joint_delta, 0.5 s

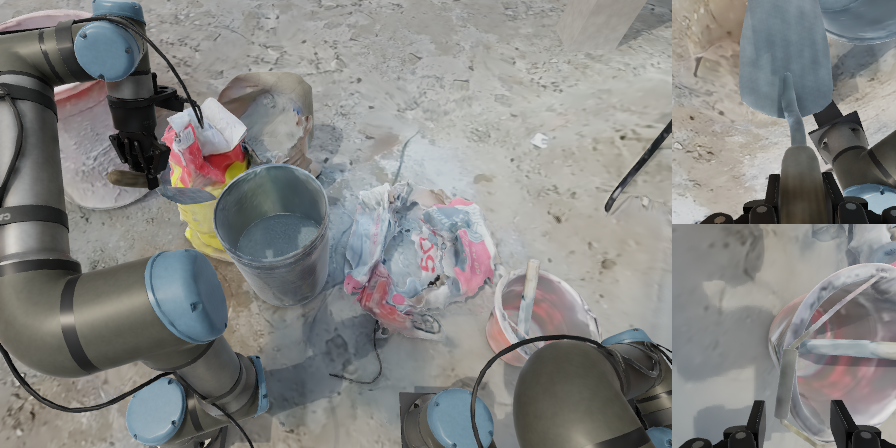R joints -163 -88 -130 -51 116 -172, 99 -670 304, 43 15 -89, 88 12 45, 48. L joints -71 -94 -72 -127 103 42, 399 347 603, -43 6 -90, -40 -91 13, 30. Camera -97 -43 1245, 54 0 -84, 3 -100 1

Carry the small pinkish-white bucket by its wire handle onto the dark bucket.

R494499502496502503501 L612475537518543607470
